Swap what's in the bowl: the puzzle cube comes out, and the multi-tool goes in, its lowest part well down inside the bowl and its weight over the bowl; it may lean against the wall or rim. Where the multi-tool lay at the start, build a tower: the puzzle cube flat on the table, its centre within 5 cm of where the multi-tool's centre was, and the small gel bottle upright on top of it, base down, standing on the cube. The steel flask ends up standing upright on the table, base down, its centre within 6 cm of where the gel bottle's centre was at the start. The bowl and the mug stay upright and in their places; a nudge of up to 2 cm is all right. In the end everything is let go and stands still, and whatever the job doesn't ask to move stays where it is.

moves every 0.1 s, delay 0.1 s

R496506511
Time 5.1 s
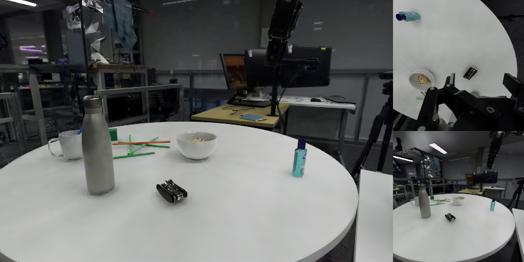C514 R536498354488596524460517410087e660416319

R492511522499499499500
R486521539497498498500
R482525547496498498500
R480527553496498498500
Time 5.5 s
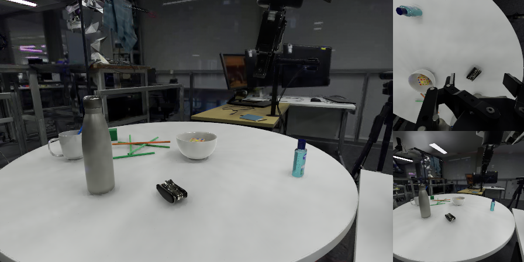C514 R531508370490598519462514409087e648412325

R479526553497497498500
R479526553497497498494
R479526553497498498494
R480527553496498498494
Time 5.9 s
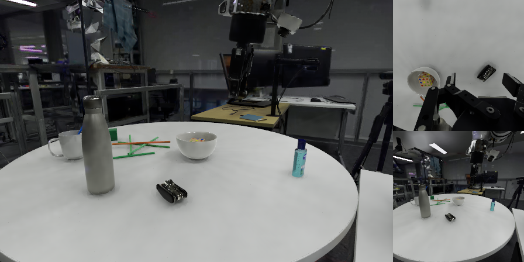C514 R525518389493599515465511407081e630408336

R480526553496498498500
R480526553497497498500
R479527553497497498500
R479527553497498498500
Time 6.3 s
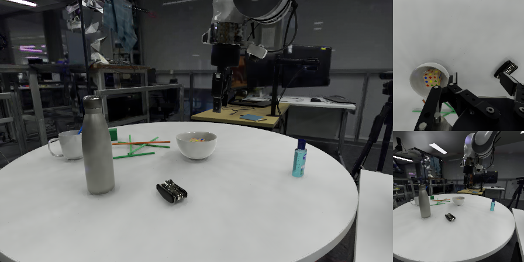C514 R517529411495599510468508405079e612410352

R479527554496498498500
R479526553496498498495
R479526552496498498495
R480525551496497498495
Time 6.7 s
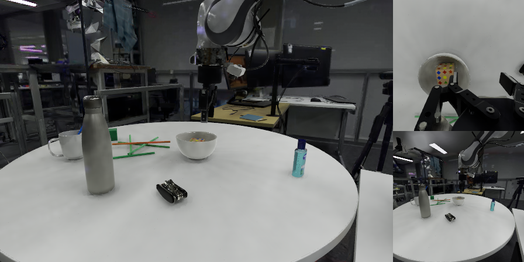C514 R509542436498600504471503404074e595422370

R481524549496497498500
R485518538497498498500
R488513528
R494504511
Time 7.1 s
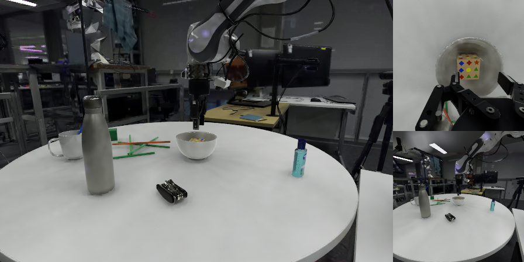C514 R504550450500600501474501404072e587431380

R498500504
hold
hold
hold
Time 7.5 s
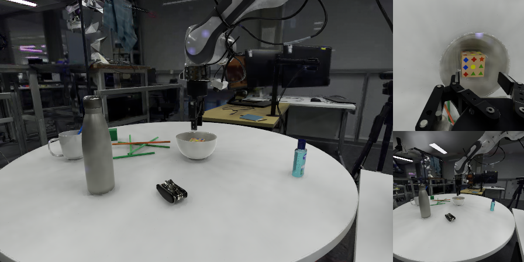C514 R503550451500600501474501404072e585434382

hold
R500512500499498500500
R500525501499496500500
R499537502
R498537503
R498527501
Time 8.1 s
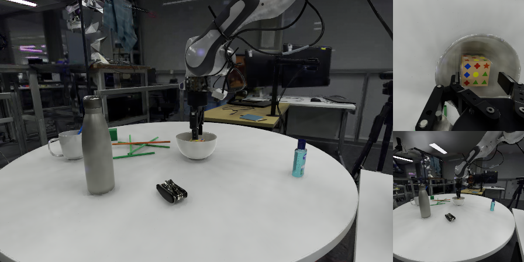C514 R504564450500600500477500403072e583438385

R498520501
R498509502
R499503502
R499497502500501500460
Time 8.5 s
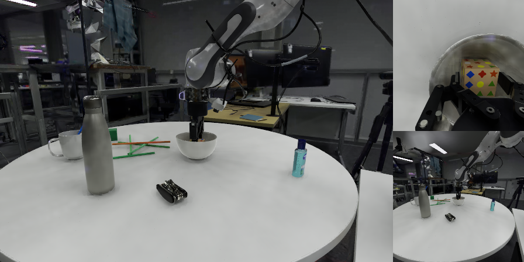C514 R503567451500600500477500403072e582440387

R500497500500501500460
R500498500500500500460
R500499500500500500460
R501500500500500500460
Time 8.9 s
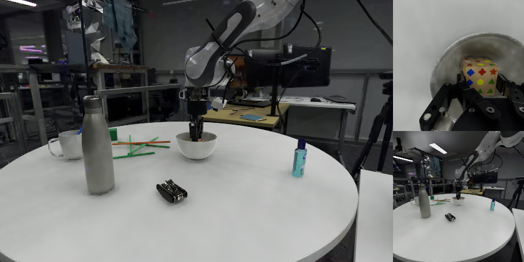C514 R503567451500600500477500403054e582440387

R500500500500500500460
R500489500500500500460
R500477499
R500459493
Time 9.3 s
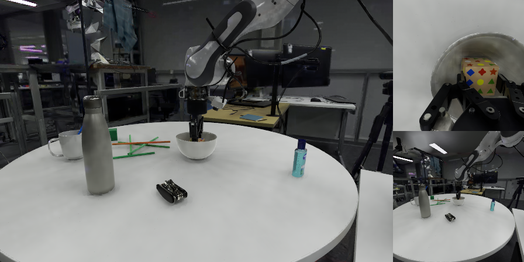C514 R503561451500600500477500403054e584436384

R499450487
R496452473500508500490
R493459463500516500490
R490477449500523500490
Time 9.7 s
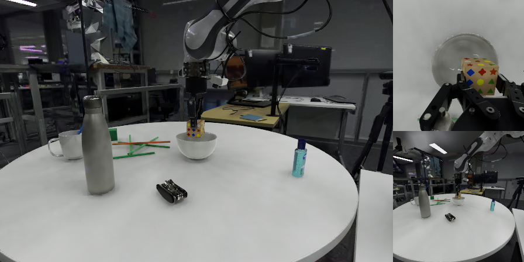C514 R501543441500600500466500406054e588428377

R490488445500527500490
R491504445500528500490
R489511446501529500490
R491528454501522500490
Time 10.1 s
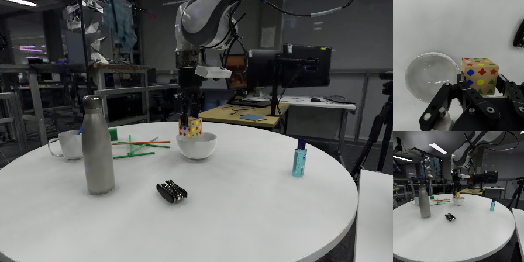C514 R497543418501600499431500428054e588423367

R492539461501515500490
R495548479501507501490
R496548490
R497536498
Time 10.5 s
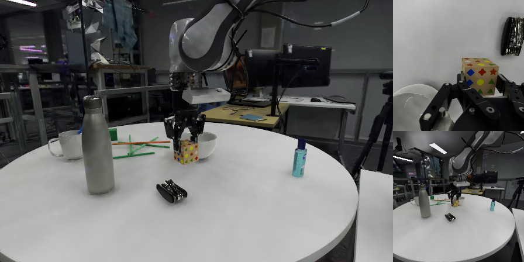C514 R495563406500600500422500437054e583427366

R498524500
R498514501
R498512501
R498508502
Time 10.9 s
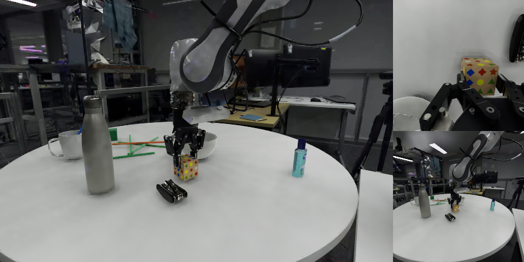C514 R495569406500600500422500437054e579430367

R498502501
hold
hold
hold
R499499501500500500518
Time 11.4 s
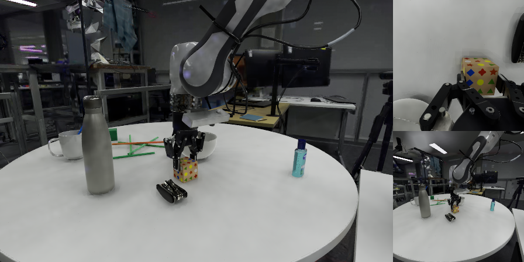C514 R495569406500600500422500437054e578431368

R499499501500500500518
R500500501500500500518
R500500500500500500511
hold
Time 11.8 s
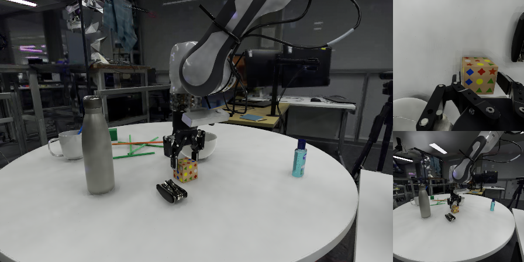C514 R494569406500600500422500437071e578431368

hold
hold
hold
R500489500
R500478500
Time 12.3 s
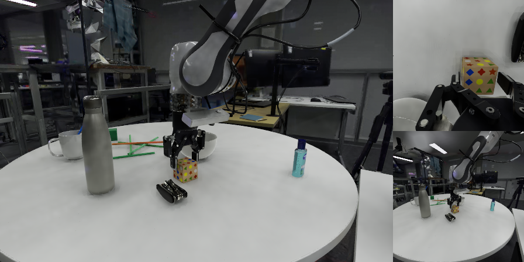C514 R494567406500600501422500437071e580429366

R499471493
R498473486
R493488470
R490498461
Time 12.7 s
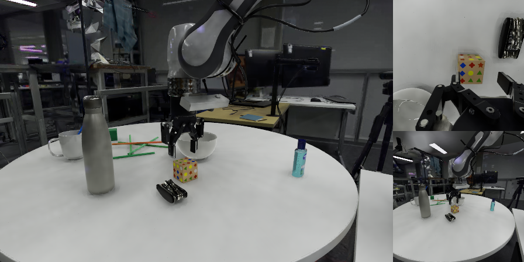C514 R493558401500600500422500437071e582426363

R487505454
R486504455
R489503465500501500495
R492503474500501500495
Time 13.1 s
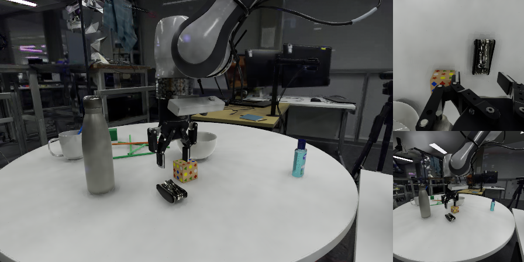C514 R487559382500600500422500437069e581425358

R497503491
R499502498
R499501502
hold
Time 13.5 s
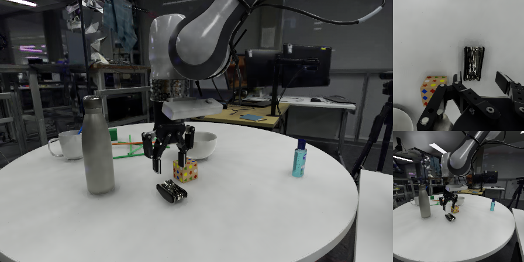C514 R487559380500600500422500438066e580426357

hold
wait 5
R501512499500502500500
R501523499500504500500
R500533499500503500500
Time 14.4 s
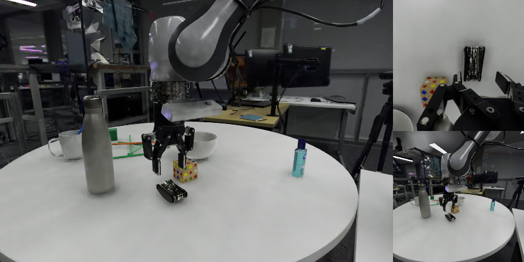C514 R487566379500600500420500440066e578428358

R499531500
R499523501
R500518501
R500509501
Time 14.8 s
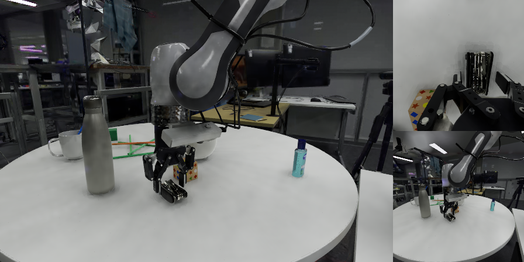C514 R487575379500600500420500440066e573432359

R500502500
R500497500501500500460
R501496500500500499460
R502497500500500499460
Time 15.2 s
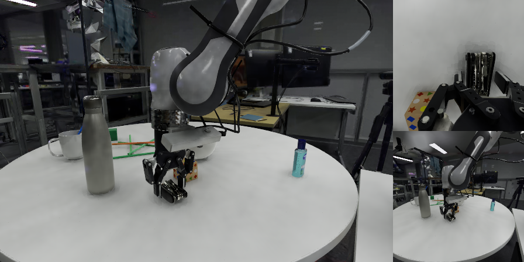C514 R487575379500600500420500440053e573433360

R501498500500501500460
R501499500500500500460
R501499500500500500460
R501499500500500500460
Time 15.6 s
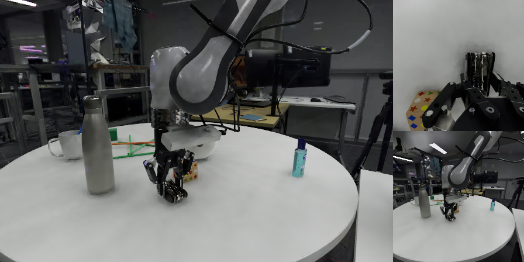C514 R487575379500600500420500440043e573433360

hold
R501487501
R501475503
R503458514
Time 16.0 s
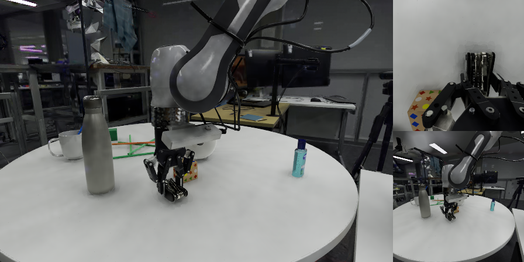C514 R487568381500600500420500440043e577429359

R507452524
R510458541
R512467548
R511480555
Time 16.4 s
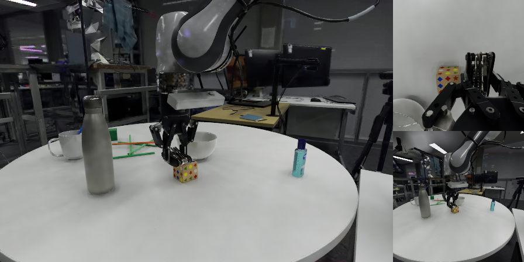C514 R490553395500600500420500441043e584424361

R511486557
R512492558
R511496558
R510500559
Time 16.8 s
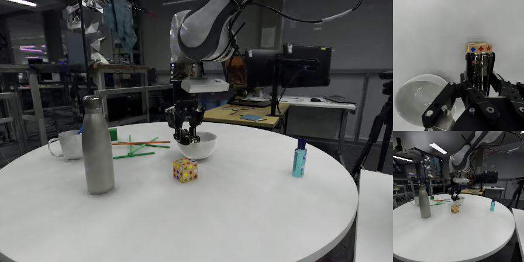C514 R497549422500600500420500441043e586426369

R510501559
R510502557
R510503555
R506503542
